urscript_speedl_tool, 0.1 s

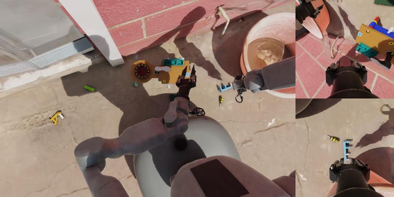R 518 1052 140, 17 98 7, -29 -2 96, 29. L 205 862 200, 30 38 88, -79 62 0, 36. Camera 1142, 0 100 5, 100 0 0

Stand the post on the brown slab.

speedl(in_tool([-0.029, -0.020, 0.014, 0.02, -0.06, -0.07]), a=5) # right
rq_move(184) # right
speedl(in_tool([-0.008, -0.021, 0.005, -0.06, -0.19, -0.20]), a=5) # left
rq_move(159) # left
